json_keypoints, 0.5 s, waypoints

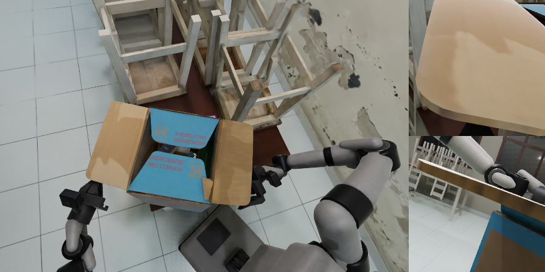R 295 -73 406, 11 95 28, 91 -21 35, 89. L 610 188 421, 54 -84 -9, -84 -54 2, 0. Base. Camera 345 99 1068, 22 -32 -92, -69 -72 9
{"right": {"points": [281.3, -187.3, 372.5, 244.6, -61.4, 386.7, 344.7, -84.0, 424.7]}, "left": {"points": [545.6, 288.4, 431.0, 601.8, 182.4, 420.8, 618.6, 193.3, 420.5]}, "base": [0.0, 0.0, 0.000]}

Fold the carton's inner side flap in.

{"right": {"points": [310.0, -170.3, 388.0, 276.4, -42.7, 390.3, 372.2, -65.8, 439.3]}, "left": {"points": [545.6, 288.2, 430.8, 601.8, 182.2, 420.7, 618.6, 193.0, 420.3]}}
